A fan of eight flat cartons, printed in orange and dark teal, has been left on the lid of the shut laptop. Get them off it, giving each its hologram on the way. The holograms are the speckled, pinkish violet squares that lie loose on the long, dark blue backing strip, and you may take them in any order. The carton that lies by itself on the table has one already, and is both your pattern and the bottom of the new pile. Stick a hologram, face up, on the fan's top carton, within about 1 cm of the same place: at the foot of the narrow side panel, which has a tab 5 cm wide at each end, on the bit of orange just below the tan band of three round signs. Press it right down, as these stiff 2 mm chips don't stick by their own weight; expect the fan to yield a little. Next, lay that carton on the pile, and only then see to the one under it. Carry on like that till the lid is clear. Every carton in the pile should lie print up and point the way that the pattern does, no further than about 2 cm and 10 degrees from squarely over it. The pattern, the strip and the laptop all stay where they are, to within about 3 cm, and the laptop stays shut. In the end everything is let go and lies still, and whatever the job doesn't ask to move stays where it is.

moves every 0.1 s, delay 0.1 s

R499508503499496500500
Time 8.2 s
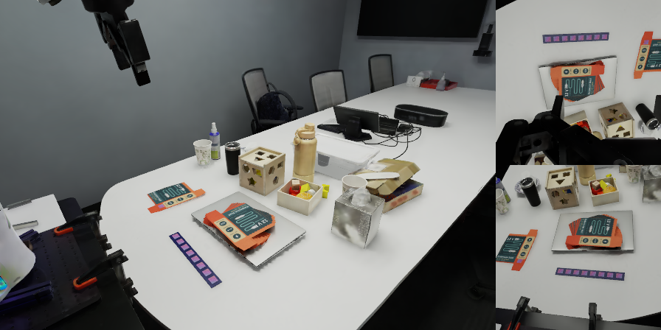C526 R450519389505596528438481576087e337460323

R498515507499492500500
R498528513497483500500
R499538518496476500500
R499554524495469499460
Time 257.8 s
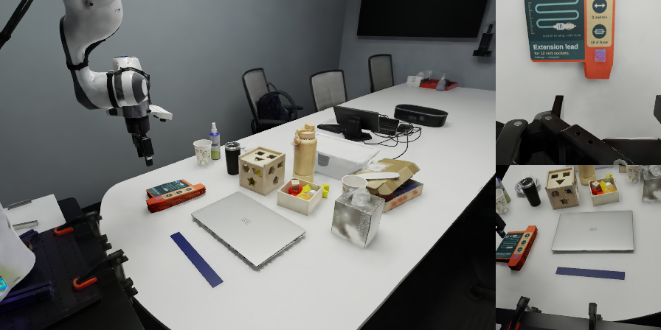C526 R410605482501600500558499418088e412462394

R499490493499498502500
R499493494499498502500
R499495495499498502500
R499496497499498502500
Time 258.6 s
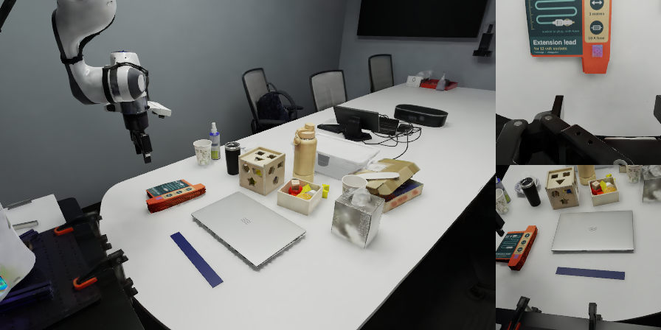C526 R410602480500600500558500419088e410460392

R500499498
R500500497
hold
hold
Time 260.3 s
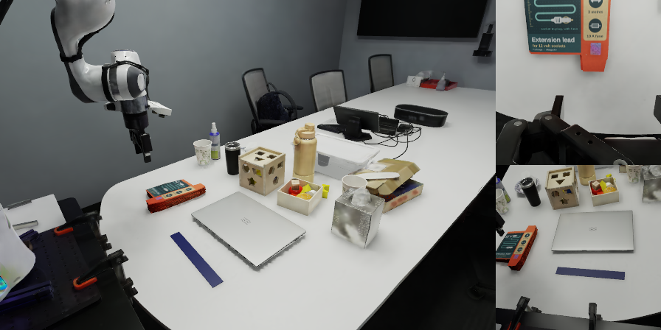C526 R410601479500600499559499420088e410459391

done
